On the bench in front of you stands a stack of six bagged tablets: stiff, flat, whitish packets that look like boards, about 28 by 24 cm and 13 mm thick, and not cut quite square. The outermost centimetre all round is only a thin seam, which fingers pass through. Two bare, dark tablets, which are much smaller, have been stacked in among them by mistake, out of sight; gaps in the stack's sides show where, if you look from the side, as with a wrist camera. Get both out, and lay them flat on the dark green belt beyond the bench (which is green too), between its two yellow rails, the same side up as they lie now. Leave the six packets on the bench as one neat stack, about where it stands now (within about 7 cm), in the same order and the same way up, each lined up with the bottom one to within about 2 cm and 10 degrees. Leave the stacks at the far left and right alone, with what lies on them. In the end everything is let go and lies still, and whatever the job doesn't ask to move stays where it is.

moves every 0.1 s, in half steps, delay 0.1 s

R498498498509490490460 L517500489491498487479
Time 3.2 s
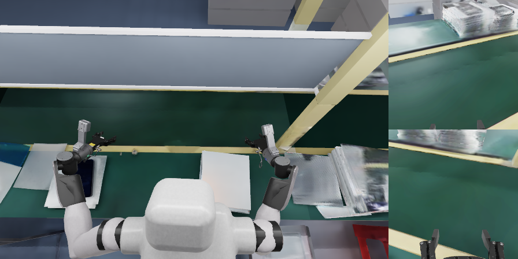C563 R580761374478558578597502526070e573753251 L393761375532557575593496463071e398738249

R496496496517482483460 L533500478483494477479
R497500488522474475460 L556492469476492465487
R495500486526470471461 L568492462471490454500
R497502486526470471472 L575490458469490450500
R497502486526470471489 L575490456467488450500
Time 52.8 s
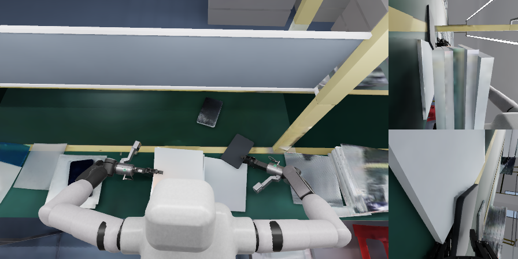C563 R570789354424542549465409524030e621709261 L466766324599500486500400500060e381713275

R502490500513502525492
R500498498510502527487
R500500498508502527492
R500500502505502514480
R500502502502500504483
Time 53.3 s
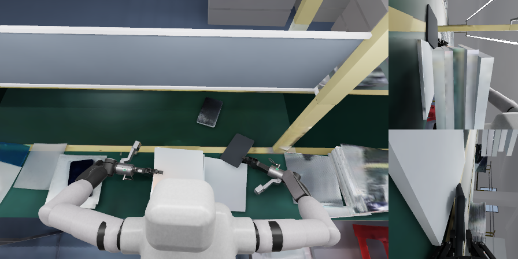C563 R570786353418521553484402515014e617717262 L466766324599500486500400500060e381713275

R500498502502500500489
R500498502500500500489
R498498502500500502489
R498486500
R500474500
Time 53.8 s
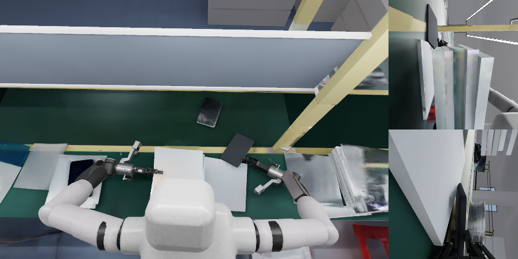C563 R570786354418521553485402515012e617717262 L466766324599500486500400500060e381713275

R502466502
R502466502
R500478500
R502490500
R502496502
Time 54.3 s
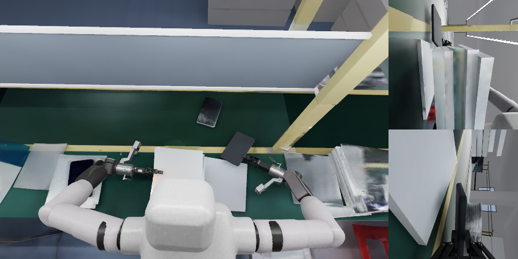C563 R569781353418520553485402515012e619713261 L466766324599500486500400500060e381713275

R502496502
R502496502
R502496502
R502496502
R500496502
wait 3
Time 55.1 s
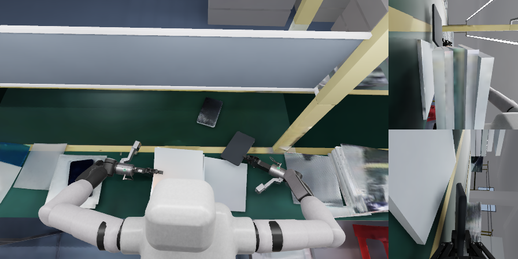C563 R569780354418520553486402515012e619713261 L466766324599500486500400500060e381713275

hold
R502500528500514498490
R505500556500526496490
R500498572500532496490
R497498580498536496490
R497496584500536496490
R499496586500534498490
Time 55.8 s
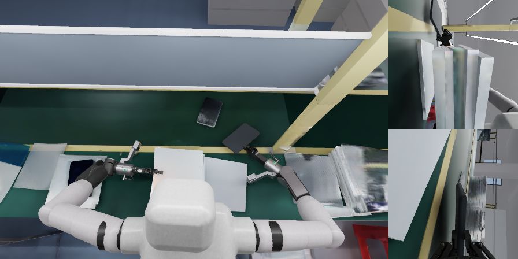C563 R572781370436524573485403520012e618715260 L466766324599500486500400500060e381713275

R503496588500532498490
R505492592500530498490
R509490593500528500490
R514492595500526500490
R518494595500524500490 Le498492508
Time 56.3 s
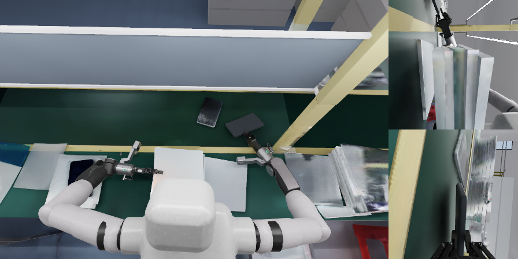C563 R575782392460528587488404526012e612723265 L466766324599500486500400500060e381712275

R520492595500522500490 Le498490508
R519492589500520500490
R519492583500518500490e453530553
R510498563500512500490 L530500500
R507500547502510502490 L560500500
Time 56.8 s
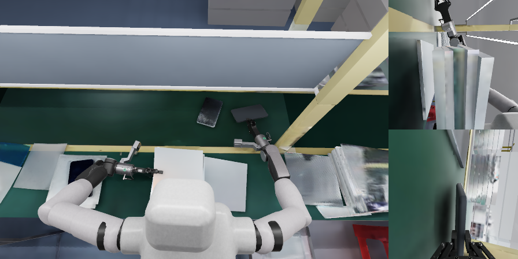C563 R582782413477530593492405529012e603731277 L467766324599501486501400500060e381712276

R504512530 L597496494
R501520522 L617492493
R495520514494498498514 L625492491
R496514508488498497511 L627490492500504496490
R494514506484500497515 L627490492500506496490
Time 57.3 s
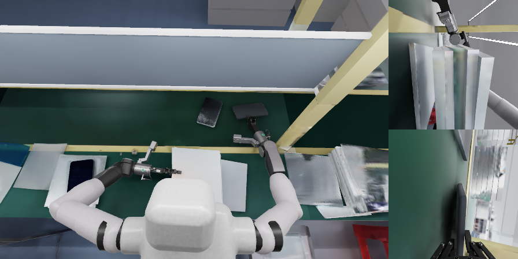C563 R583786419480532593493405532017e598733283 L491767324599502486502400500060e387719279

R496520504482500497507 L629490492
R499510484490498497500 L623490493e557554521
R502502464 L615490495e561552518
R507490454 L591504491500502500490
R509476456 L569522492502502504490
